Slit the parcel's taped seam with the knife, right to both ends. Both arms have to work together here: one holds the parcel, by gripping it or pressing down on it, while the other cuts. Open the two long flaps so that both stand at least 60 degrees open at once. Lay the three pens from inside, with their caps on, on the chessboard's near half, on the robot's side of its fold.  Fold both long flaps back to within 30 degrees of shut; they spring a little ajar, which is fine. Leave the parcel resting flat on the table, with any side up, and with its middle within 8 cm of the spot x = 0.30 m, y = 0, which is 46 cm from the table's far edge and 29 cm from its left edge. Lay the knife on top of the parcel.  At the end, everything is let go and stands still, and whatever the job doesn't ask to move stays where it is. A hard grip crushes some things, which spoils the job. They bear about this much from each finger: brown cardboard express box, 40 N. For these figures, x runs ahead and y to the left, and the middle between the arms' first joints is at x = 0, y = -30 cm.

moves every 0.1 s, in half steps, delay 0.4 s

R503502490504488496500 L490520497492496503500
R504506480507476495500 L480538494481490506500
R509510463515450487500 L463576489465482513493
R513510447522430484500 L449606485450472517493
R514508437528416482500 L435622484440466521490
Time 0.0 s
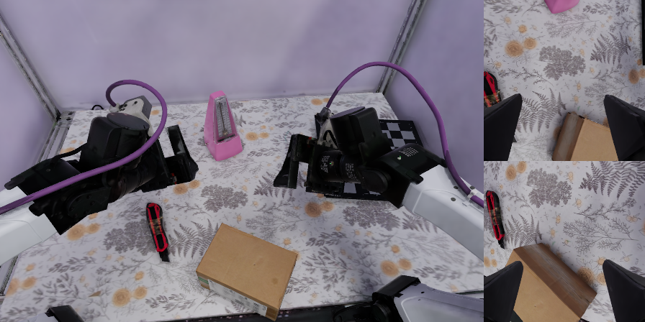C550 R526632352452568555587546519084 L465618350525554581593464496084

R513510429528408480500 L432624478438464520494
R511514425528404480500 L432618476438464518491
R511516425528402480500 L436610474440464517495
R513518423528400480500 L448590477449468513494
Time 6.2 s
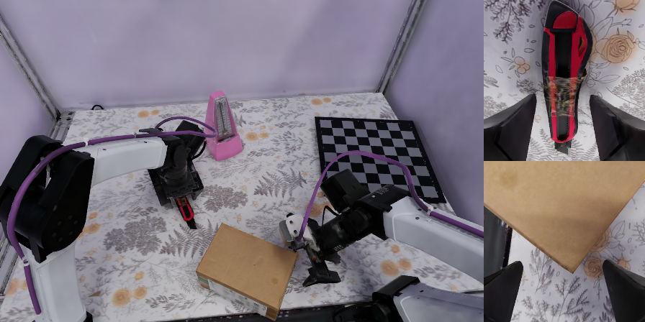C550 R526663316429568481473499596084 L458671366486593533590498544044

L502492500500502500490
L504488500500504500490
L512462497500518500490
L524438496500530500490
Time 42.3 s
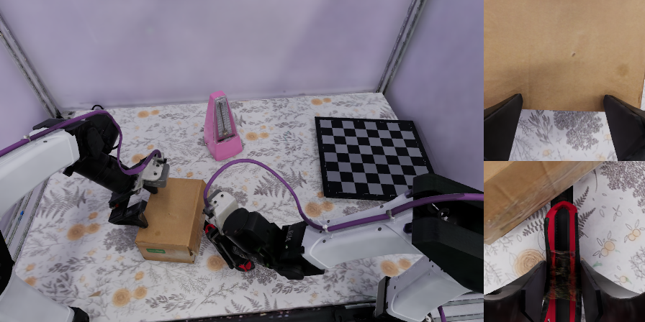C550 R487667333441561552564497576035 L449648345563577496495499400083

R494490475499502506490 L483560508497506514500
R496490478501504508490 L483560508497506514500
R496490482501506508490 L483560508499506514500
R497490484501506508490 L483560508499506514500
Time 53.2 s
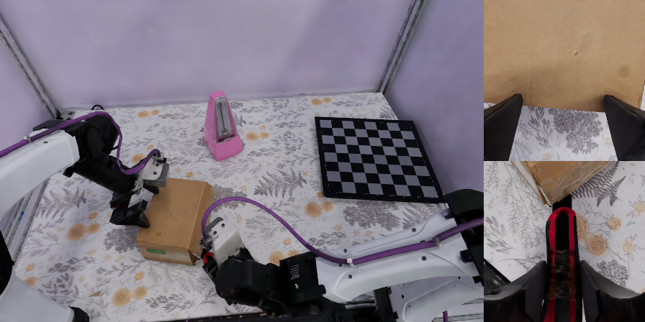C550 R487660315442559556569498573035 L450648345565576496495499400083

R503508494 L477560508498508518500
R502508496 L477560508498508518500
R502508496 L477560510498508518500
R502508496 L477560510498508518500
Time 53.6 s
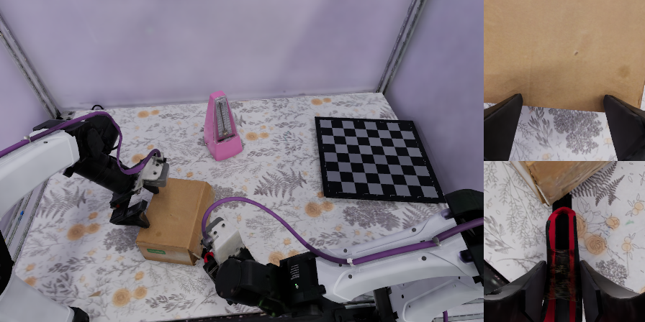C550 R487661315443560556569498573035 L450648345565576496495499400083

R500508496 L477560510498508518500
R502506496 L477560510498508518500
R502506498 L477560508498508518500
R502506498 L477560508498508518500
R502506500 L477560510498508518500
R504504504 L477560510498508518500
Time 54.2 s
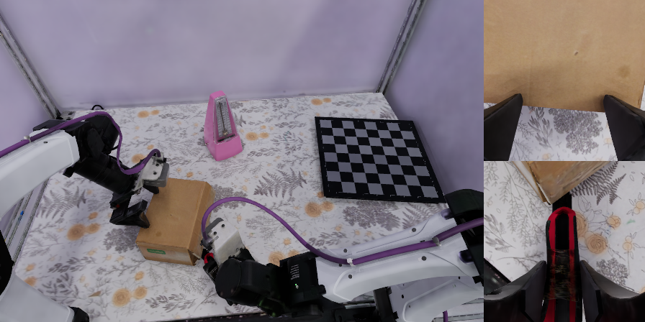C550 R487661314442560555568498573035 L450648345565576496495499400083

R503502508 L477560508498508518500
R505500514 L477560508498508518500
R506498521 L477560510498508518500
R506494525 L477560508498508518500
R506492525 L477560508498508518500
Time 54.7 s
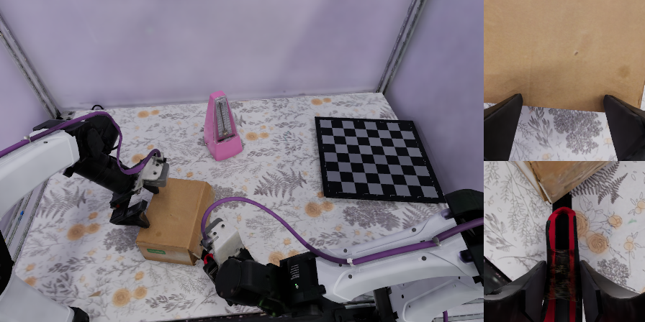C550 R487661314442560555568498574035 L450648345565576496495499400083

R504488524 L477560508498508518500
R504486524 L477560508498508518500
R502482524 L477562508498508518500
R500480524504496502490 L477560510498508518500
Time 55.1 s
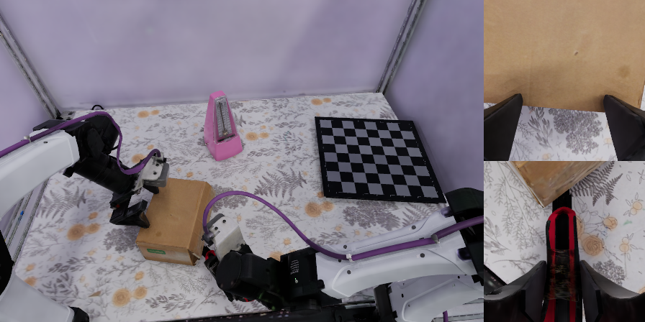C550 R488661317443561555569499572035 L450648345565576496495499400083

R496478526504494502490 L477560508498508518500
R494476526504494502490 L477560508498508518500
R490474525504494504490 L477562510498508518500
R486472525506496505490 L477560510498508518500
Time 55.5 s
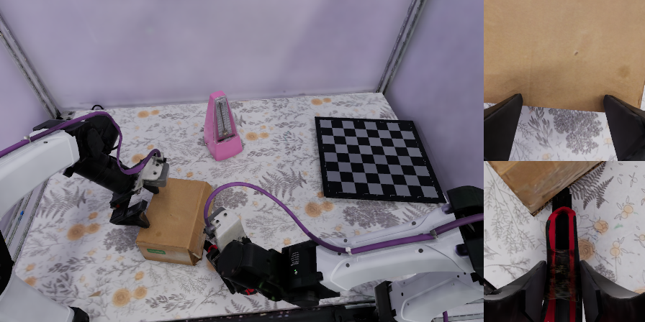C550 R489662320445563555569498572035 L450648345565576496495499400083

R484468525505496507490 L477560508498508518500
R482466524505496507490 L477560508498508518500
R482466522505496509490 L477560508498508518500
R482468518505496509490 L477560508498508518500
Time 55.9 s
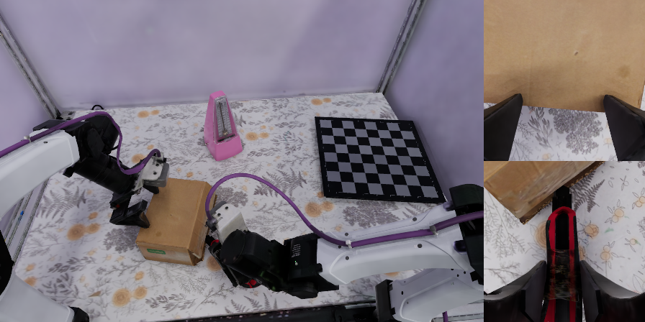C550 R490662323445564554569497572035 L450648345565576496495499400083

R483470512505496507490 L477560508498508518500
R481470510505496509490 L477560508498508518500
R481470508505496509490 L477560508498508518500
R481470508505496509490 L477560508498508518500
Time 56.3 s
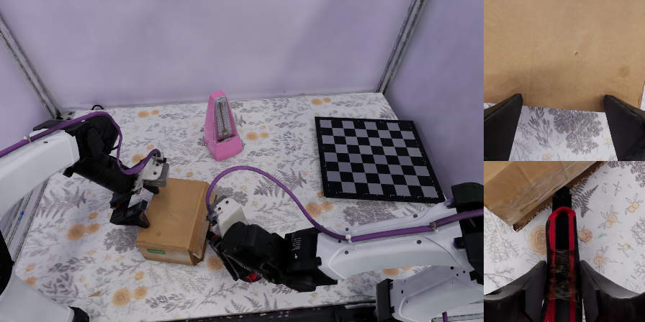C550 R490661326446564554569497572035 L450648345565576496495499400083

R481470510505496509490 L477560508498508518500
R483470508505498509490 L477560508498508518500
R485476507503498508490 L477560510498508518500
R490482503503500506490 L477560508498508518500
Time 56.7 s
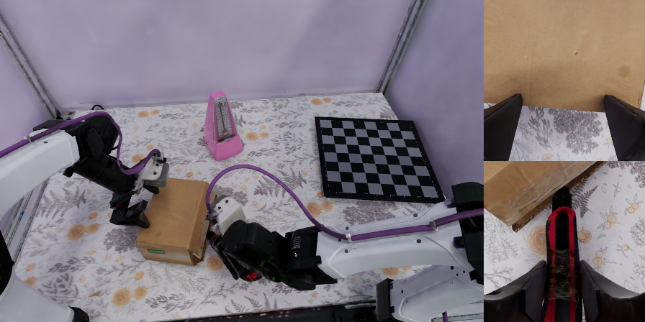C550 R490661326445564554569497573035 L450648345565576496495499400083

R490484503501500506490 L477560508498508518500
R490484503501500506490 L477560510498508518500
R492486501501500506490 L477560508498508518500
R492486501501500506490 L477560508498508518500
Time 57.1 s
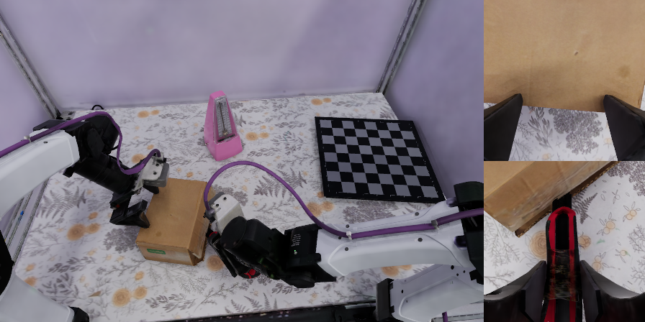C550 R489660327444563554568497574035 L450648345565576496495499400083

R492488501 L477560508498508518500
R492490501 L477560510498508518500
R492492501 L477560508498508518500
R492494501 L477560508498508518500
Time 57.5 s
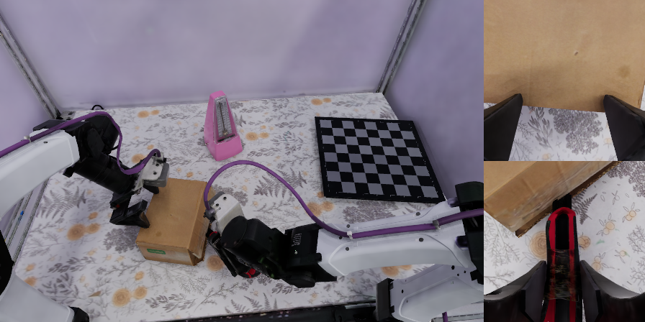C550 R489659327444563554567497574035 L450648345565576496495499400083

R494496501 L477560508498508518500
R496498502 L477560508498508518500
R496498500 L477560508498508518500
L477560508498508518500
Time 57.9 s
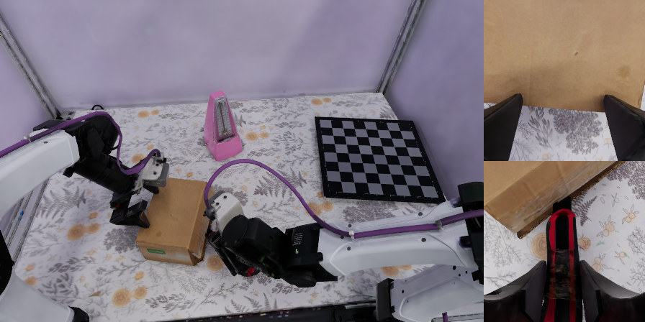C550 R489658327443562554568497574035 L450648345565576496495499400083

L477560510498508518500
L477560508498508518500
L477560508498508518500
L477560508498508518500
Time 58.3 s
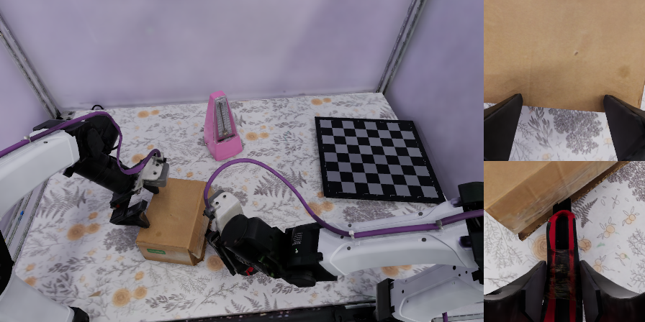C550 R488658327443561554568498574035 L450648345565576496495499400083

L477560510498508518500
L477560510498508518500
R504502500 L477562508498508518500
R508500501 L477560508498508518500
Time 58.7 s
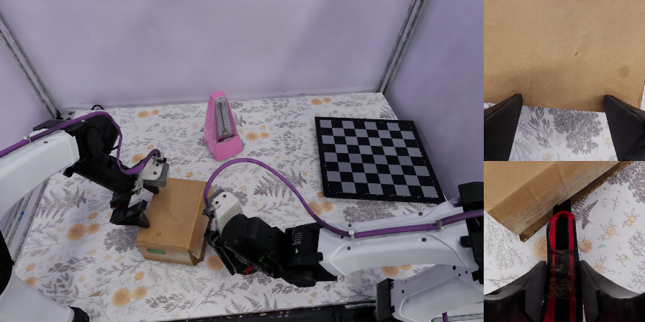C550 R488657327442561554568498574035 L450648345565576496495499400083

R512498499 L477560508498508518500
R518496500 L477560510498508518500
R522494498 L477560510498508518500
R528494499 L477560508498508518500
R532498497500500496490 L477560508498508518500
R537500495 L477560510498508518500
R538500500504498498490 L477560508498508518500
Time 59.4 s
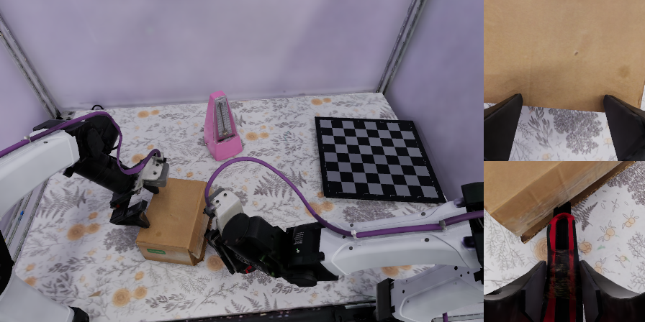C550 R488655328441559555568499573035 L450648345565576496495499400083

R542500502508496501490 L477560508498508518500
R541496510512490505490 L477560508498508518500
R538492520514484505490 L477560510498508518500
R534488527512474505490 L477560510498508518500
